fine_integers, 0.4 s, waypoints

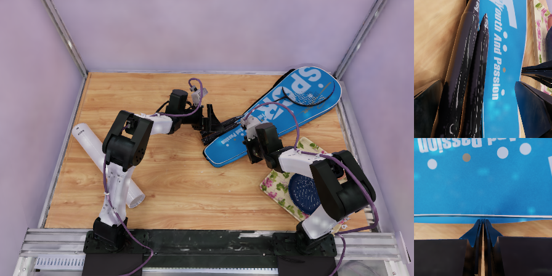R 332 -147 27, 59 34 -73, 50 -86 0, 0. L 434 -19 47, 25 -89 -39, -52 -46 71, 87. Camera -162 14 982, 50 0 -86, 1 -100 1
33185,-14686,2737,-26591,-7178,-10579,0,43391,-1870,4715,19819,-4086,6200,8708

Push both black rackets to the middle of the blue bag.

33185,-14686,2737,-26551,-7081,-10545,0,45490,-2343,4695,20091,-4853,8804,8716
